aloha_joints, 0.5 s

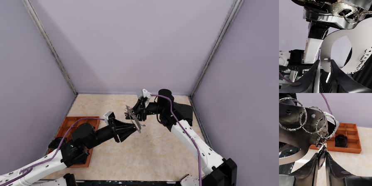R joints 28 81 78 0 -70 -3, 251 -1 377, -13 99 -1, 99 13 -2, 14. L joints -54 60 53 12 9 -113, 175 -29 407, 46 -89 8, 30 24 92, 17. Camera -68 -52 857, 70 -1 -71, 1 -100 2
[-0.949, 1.049, 0.923, 0.213, 0.152, -1.966, 0.18, 0.485, 1.420, 1.364, -0.001, -1.224, -0.055, 0.15]

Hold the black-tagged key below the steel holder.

[-0.949, 1.049, 0.923, 0.213, 0.152, -1.966, 0.02, 0.485, 1.420, 1.370, -0.009, -1.223, -0.055, 0.00]
